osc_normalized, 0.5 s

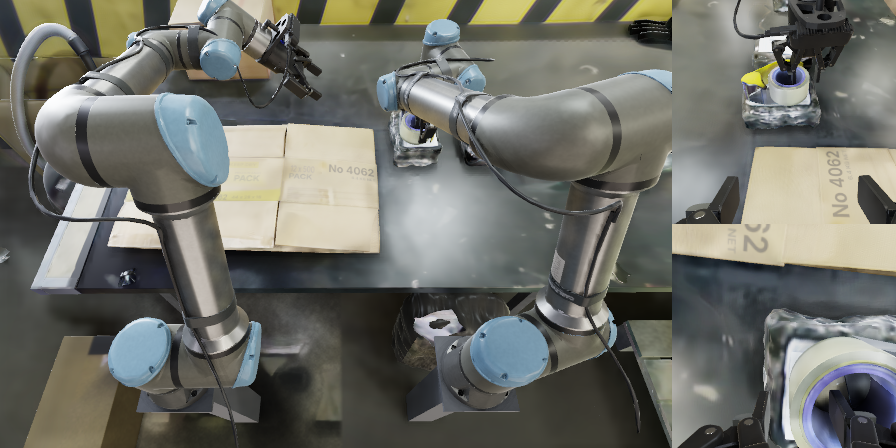R 635 -262 112, 0 0 -100, 99 13 0, 48. L 665 20 259, 2 -74 -68, -100 -2 -1, 88. Camera -167 -27 940, 52 1 -86, 0 -100 -1

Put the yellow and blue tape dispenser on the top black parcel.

[-0.072, -0.025, 0.399, 0.000, 0.000, 0.000, -0.10, 0.000, 0.000, 0.000, 0.000, 0.000, 0.000, -1.00]
